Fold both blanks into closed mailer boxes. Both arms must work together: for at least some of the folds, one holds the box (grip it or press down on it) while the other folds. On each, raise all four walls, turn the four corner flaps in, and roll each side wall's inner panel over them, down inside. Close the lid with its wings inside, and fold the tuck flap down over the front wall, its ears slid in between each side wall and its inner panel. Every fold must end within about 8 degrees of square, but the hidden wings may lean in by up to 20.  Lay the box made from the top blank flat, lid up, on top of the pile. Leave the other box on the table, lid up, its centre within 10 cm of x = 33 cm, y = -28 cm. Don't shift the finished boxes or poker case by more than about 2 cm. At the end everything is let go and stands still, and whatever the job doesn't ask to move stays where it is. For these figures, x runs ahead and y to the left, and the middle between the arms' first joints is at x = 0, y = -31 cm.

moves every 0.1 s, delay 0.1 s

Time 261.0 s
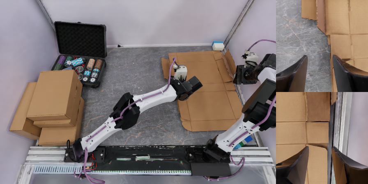C560 R634693374504581559600494502042 L544696370498560580600501502043

R501490519508500469500 L503495518502498484500
R504489520508501468500 L505494518503498483500
R504491519508501469500 L506496517502498484500
R503492519507501469500 L505498515502498484500
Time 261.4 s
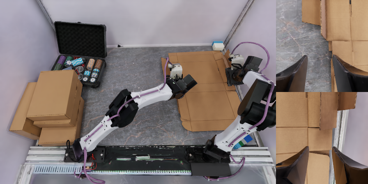C560 R630699378522577560595468506042 L543698374503559580599490503043

R504491519508502469500 L505499515502498484500
R510493521507502476500 L504501518502499487500
R514495521506503483500 L505500521502499490500
R518499520505503490500 L506500521502499492500
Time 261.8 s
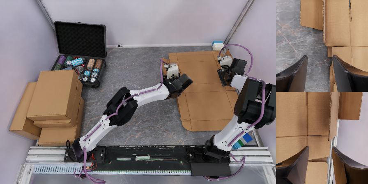C560 R629700381535569563586450507042 L543701377507559581598482505043

R513497515504502493500 L505502516501500495500
R512492516505502494500 L506505514501500497500
R512487518506501495500 L506511512
R512488519506501495500 L505516512
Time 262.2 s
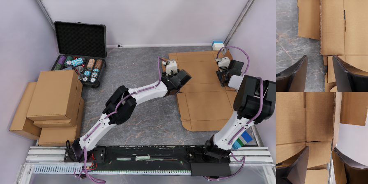C560 R631704384539568562584447506042 L544697382510556582597475505043

R511491518505501496500 L502523512
R511492516504501496500 L500527512498501502500
R511492516504502497500 L500526512498501502500
R511490515505502497500 L500522510
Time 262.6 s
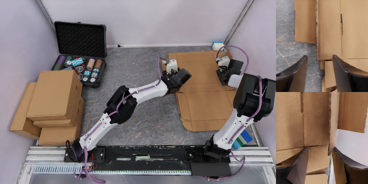C560 R632705386539568562584446506042 L545698384510556582597475506043

R509488513505502497483 L502519508499501502483
R508488511505501497483 L501517505499501502483
R507487510504501497487 L501517504499501502487
R507487510504501497500 L500519503499501503500
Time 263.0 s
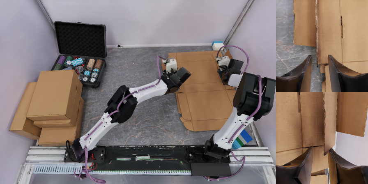C560 R633706387539568562584446506026 L545699385510556582596474506026

R507487510504501497500 L500519503499501503500
R506489509504501497500 L500517503
R505492505503501498500 L499512502
R503497502501501498474 L500503502500500500475
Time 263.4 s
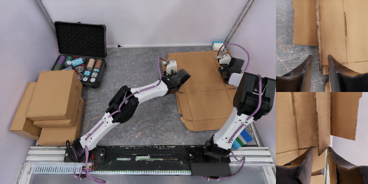C560 R634703389541564565583444504026 L545705385509558581597478505026

R501500499500501499474 L501495502501500498475
R501500499499501500483 L501494502501500498484
R494505499 L503495499
R495504499 L502495499
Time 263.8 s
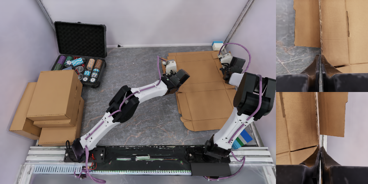C560 R636702389544563564581442502001 L544705386509558581597478505001

R495504499 L502496499
R495504499 L502496499
R496504498 L502496499
R496504498 L502496499
R497504498 L501496499
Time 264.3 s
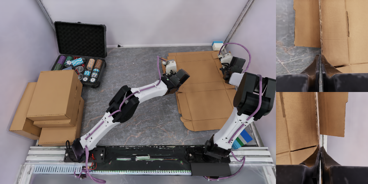C560 R636702389544563564581442502001 L544705386509558581597477505001

R497504499 L501496500
R497503499 L501496500
R497503499 L501496500
R497503499 L500497500
